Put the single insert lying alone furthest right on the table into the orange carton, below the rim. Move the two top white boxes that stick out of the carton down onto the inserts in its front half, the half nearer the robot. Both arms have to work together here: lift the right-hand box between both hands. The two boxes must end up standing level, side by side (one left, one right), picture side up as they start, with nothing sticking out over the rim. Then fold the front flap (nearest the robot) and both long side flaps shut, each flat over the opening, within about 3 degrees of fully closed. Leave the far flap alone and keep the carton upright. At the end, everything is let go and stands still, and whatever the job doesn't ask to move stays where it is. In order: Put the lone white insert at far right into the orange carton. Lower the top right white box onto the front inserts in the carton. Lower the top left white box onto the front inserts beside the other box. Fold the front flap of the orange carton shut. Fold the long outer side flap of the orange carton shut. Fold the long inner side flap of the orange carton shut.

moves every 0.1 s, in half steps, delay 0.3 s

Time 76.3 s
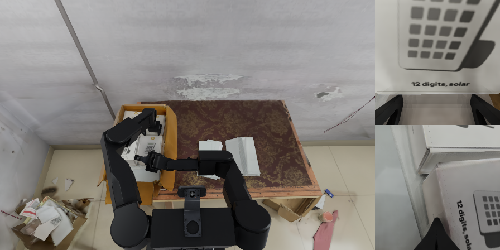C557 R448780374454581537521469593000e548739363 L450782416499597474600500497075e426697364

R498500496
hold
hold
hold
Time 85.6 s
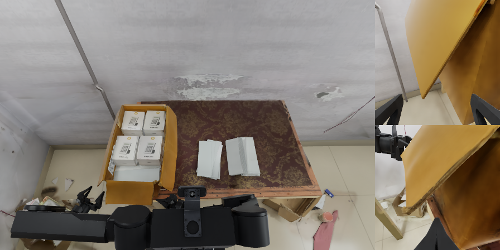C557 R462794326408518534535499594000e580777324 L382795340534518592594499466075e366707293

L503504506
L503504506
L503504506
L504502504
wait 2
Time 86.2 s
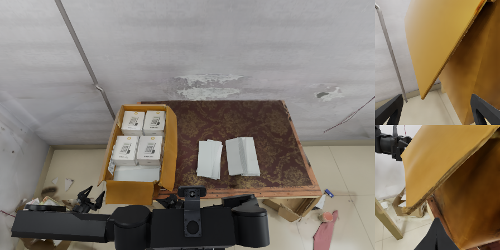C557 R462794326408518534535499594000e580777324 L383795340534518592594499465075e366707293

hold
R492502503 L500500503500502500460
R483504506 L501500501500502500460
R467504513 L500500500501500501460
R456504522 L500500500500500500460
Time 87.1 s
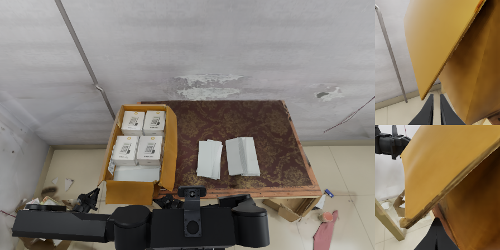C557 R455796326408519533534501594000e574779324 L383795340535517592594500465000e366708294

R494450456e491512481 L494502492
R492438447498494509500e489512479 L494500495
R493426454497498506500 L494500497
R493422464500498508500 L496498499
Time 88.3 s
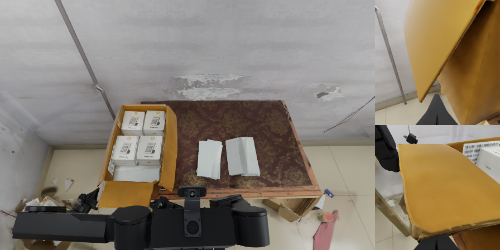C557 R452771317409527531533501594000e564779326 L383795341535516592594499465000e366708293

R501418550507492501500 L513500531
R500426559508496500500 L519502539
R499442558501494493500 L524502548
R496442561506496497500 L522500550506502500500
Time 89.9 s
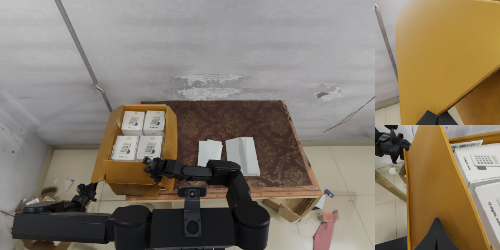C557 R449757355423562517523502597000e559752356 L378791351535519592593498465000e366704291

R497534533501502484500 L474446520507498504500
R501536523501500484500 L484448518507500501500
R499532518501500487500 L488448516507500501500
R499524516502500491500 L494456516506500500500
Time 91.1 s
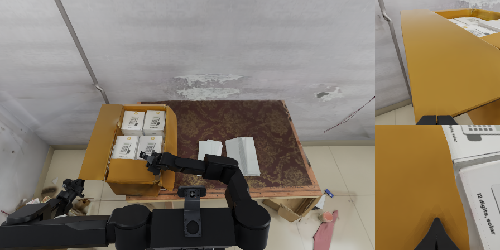C557 R448772364436576515524501597000e556749358 L369777352534519592594500465000e365694283

R503520503501498493500 L511488512
R503520503501498493500 L511492512
R503520503501500493500 L509492511
R503520503 L508494510
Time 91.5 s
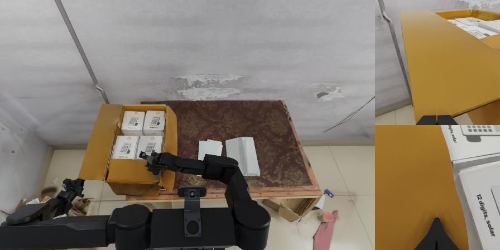C557 R448772365435575515524501597000e556748358 L369776352534519592594501465000e365694283

R504520501 L508494510
R503520500 L507498507
R503520500 L504506498
R503520500 L504508498
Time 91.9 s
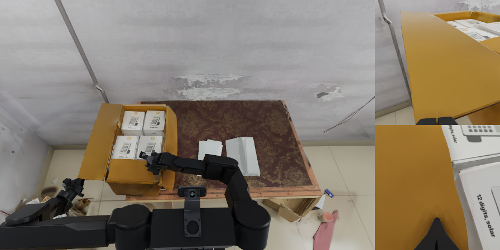C557 R448772365435575515524501597000e556748358 L370774354534517592594501465000e365693283

R503520500 L501508496
R503520500 L498506496
R503520500 L498506496
R503520500 L498506496
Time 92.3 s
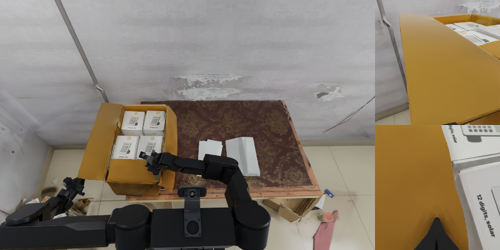C557 R448772365435575515524501597000e556748358 L371774354535516592593501464000e365694283

R503520500 L498504496
R503520500 L498504496
R503520500 L497502497
R503520500 L497502497
R503520500
R503520500
R504508501
R507498501
R515476495504502498500
R526454489506506503500
R540446471508510512500
R552450461512516519500
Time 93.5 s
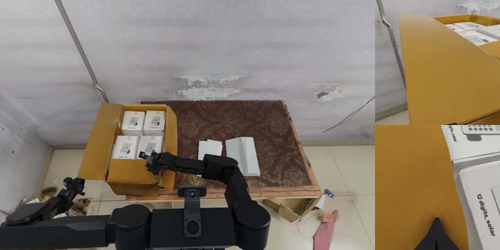C557 R449772364438577515526502597000e557749358 L371774354535516592593501464000e365694283

R548474462506512514500
R546484447504510514500 L500498500
R551478452509518517500 L501498499
R551488444506510514500 L500496500
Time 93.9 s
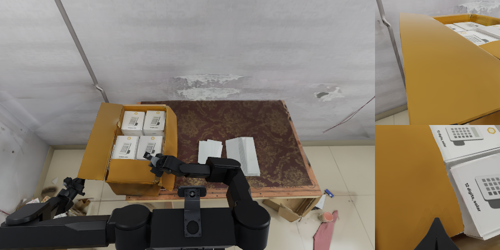C557 R455764359433570526536499593000e561752356 L371774354535516592593501464000e365694283

R548494435505510515500 L503480503497500500500
R554486444511520518500 L504462504
R545500441505510513500 L502450507
R537516439505510513500e521552441 L509432517504498501500
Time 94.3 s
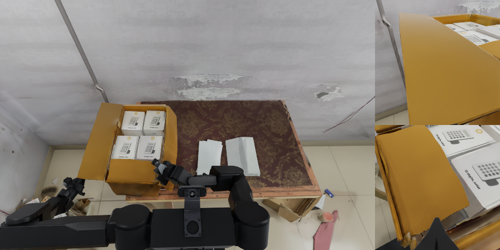C557 R462760354430561538547499588000e564759350 L371775354535518592593500464000e365693282

R542522451513520515500 L522422517499500501500
R530534443502510510500 L521418519
R527542449505512507500 L531422520506500500500
R531532463515520513500 L543426521500500503500
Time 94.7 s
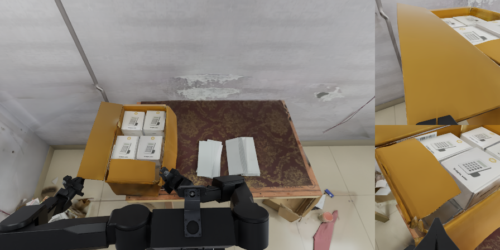C557 R470759345430546555561498579000e567769339 L372769352534526590593499465000e366688276

R525554452503514506500 L548422519504502501500
R525566455503514503500 L555428517501502501500
R521554471513520509500 L564440515494502503500
R521562465506516503500 L563440514499504501500
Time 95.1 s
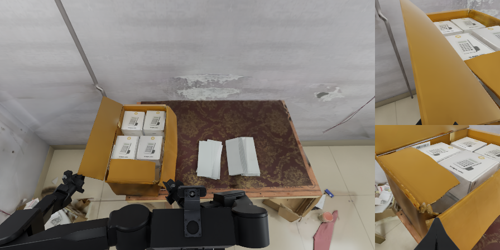C557 R474765335433537564569501572000e569779324 L378758354533529590594500465000e367681268

R509580473503512497500e517522434 L569450514497506500500
R504576496511514502500 L569462514490502505500
R506586497507514498500 L573460512492504503500
R501588499507512495500 L577468510493506502500
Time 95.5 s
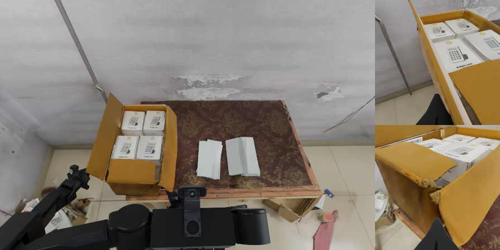C557 R476771331438526574577502564000e571785311 L386753355532537587594500465000e369677263

R494584500506510497500 L571482511487504505500
R490584502506510497500 L575488509486504504500
R485570505504506498500 L586498513485506505500
R488562513e492508474 L594514512482508505500
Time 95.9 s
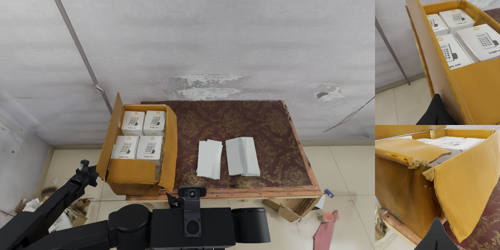C557 R476787332446519582584501555000e571787304 L397752356528551581594501467000e369676262

R497544521501504499500e499504480 L584512511487508499500
R502530531 L574524508486508501500
R496514537 L561538504482504505500
R499502537 L557530503487506502500
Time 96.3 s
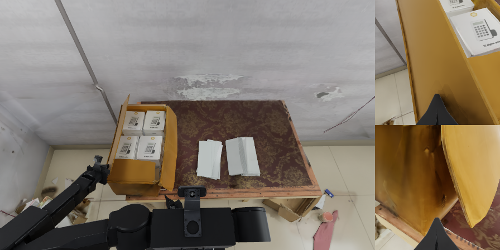C557 R474799333448518584585500552000e569789300 L409755358526562574594501466000e368680266

R501494547506502500500 L550528499490506499500
R501490552507500501500 L530532500490502502500
R501486555507502501500 L528534499490504502500
R502488542506502500500 L525530496492504500500
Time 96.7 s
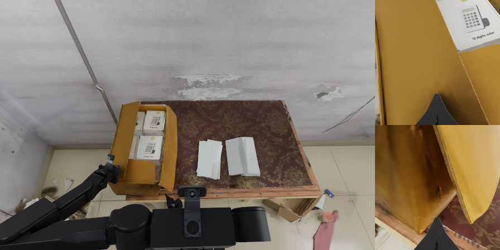C557 R474802336449520583585502552000e569789299 L416761358524570567594501466000e366686274

R500490530 L515528495494502500500
R500490527 L514528494
R500490527 L511526494494502500500
R501490523 L506516497
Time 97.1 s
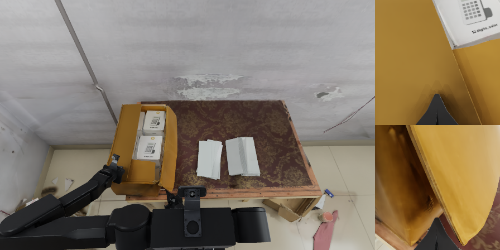C557 R474802342449519584585501552000e569788302 L419767359523574564594501465000e365690279

R501490520 L506514500
R499490518 L501518499
R499490518 L503524497494500500500
R499488518 L500522497
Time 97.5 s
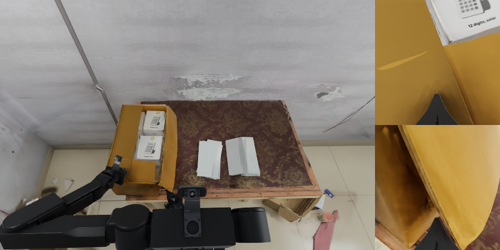C557 R474802343449519584585501552000e569788303 L421769358524575562593501464000e365692281

R501490514 L500522497
R500494506 L501522499
L500522497
L500522497
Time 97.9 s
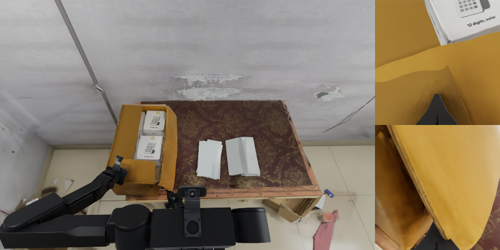C557 R474801345449518584586500552000e569788304 L421770358524574562593501463000e365692282

L500522497
L500522497
L500522497
L500522497
L500522497
L500522497
L500522497
L500522497
L500522497
L500522497
L500522497
R508496500 L500514497
R517492499 L500506497
R537484498 L496484496
R557478500501502499500 L491464495
R569464498 L473448489
R571452497500504500500 L456430489507498501500
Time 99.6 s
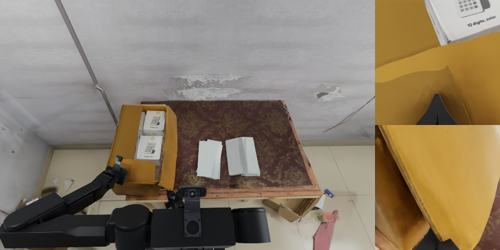C557 R475800345449518584585501552000e572787305 L422770358524576560593500463000e365691280

R562438497 L438434485507496504500
R551434498 L434444483504496504500
R537442498 L440458489503496503500
R528438499500496500500e533486508 L432458495507494504500
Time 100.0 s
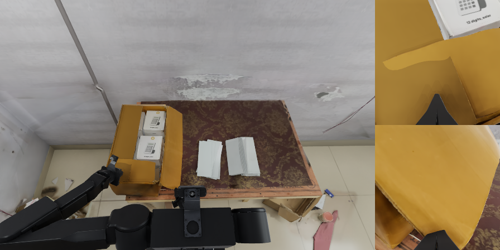C557 R487792345452519585587500549000e580785306 L416762353525577559593498462000e367684272

R523430499499492499500e529486513 L433456491506494503500
R520436502500494503500 L436460493504492504500
R510426509501490501500 L448466501506494505500
R501424511499486499500 L463472502506496503500
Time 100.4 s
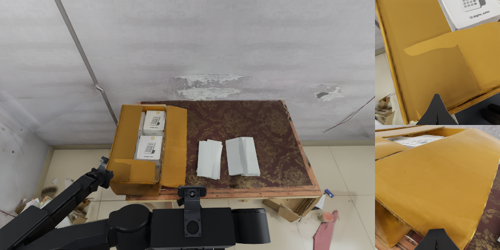C557 R491781344449522583585500552000e585782309 L407756348526577558592497462000e369677262

R502422515503488503500 L468474503506496503500
R491426516501488501500 L475478507506496503500
R478432512497482497500e487480550 L485482511
R475432513499484501500 L491484510
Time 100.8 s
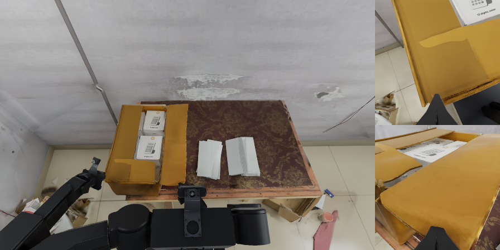C557 R490769345441523578580500560000e586779316 L401753346525578558593498463000e372673257

R464432516497484503500 L491484510
R451442512493478496500 L491484510
R454442515499482499500 L490488508
R450448519497486497500 L493494502
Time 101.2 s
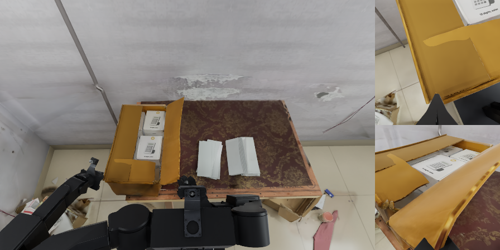C557 R486760347434530569573499569000e583774326 L400752346524577559593499463000e372672256

R441470514488484489500 L497498500
R443466518495486493500e443476545
R442480526495490490500e444478538
R439506526486490482500
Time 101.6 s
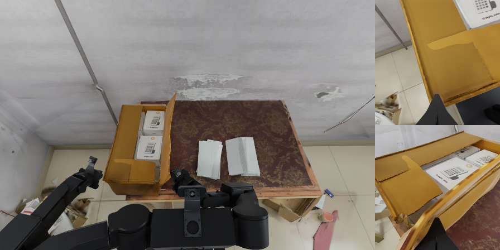C557 R476752349428538557562501578000e574769338 L399751347523576560593500464000e372672255

R439502526491490483500
R442508531492494485500
R440528527486494479500
R446528524488496481500
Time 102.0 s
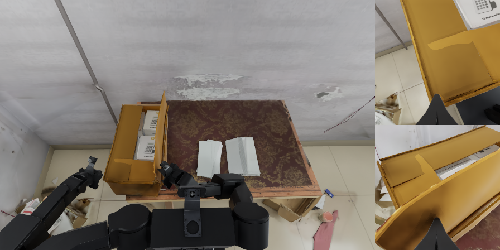C557 R464749353427548548555499584000e563763346 L399751347523576560593500464000e372672255

R449530527489500482500
R450548522488500478500
R458544519489500482500e458472519
R464550516491502483500e467472519
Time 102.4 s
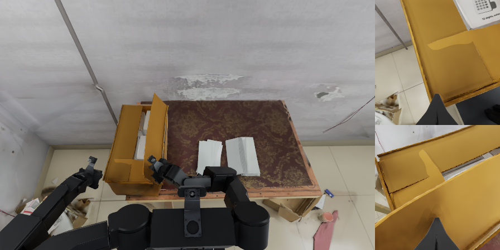C557 R454754356431560541551500586000e554758352 L399751347523576560593500464000e372672255

R468562514492500479500
R470570503491500481500
R479566502492500485500
R489560498495500490500
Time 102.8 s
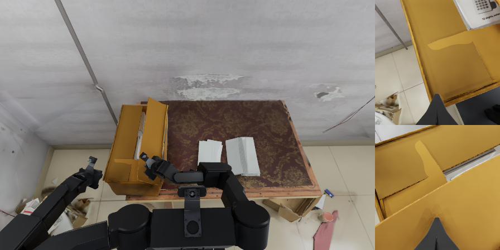C557 R447762360439570536551501586000e547754354 L399751347523576560593500464000e372672255

R494558495494500492500e493504496
R496550486494500492500e494502497
R499542489495500493500
R500532492497498494500
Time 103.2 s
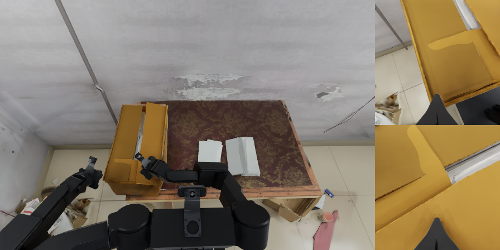C557 R443770361442574534551500586000e544753354 L399751347523576560593500464000e372672255

R503532494498500493500
R504520493498500493500
R504510493498500493500
R509488490497498492500
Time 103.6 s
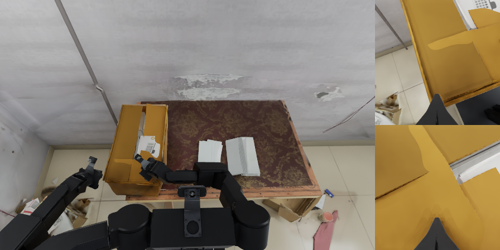C557 R443771361442574534551501586000e544753354 L399751347523576560593500464000e372672255

R515464489
R532448489e518456530
R547442481e534454534
R553456489
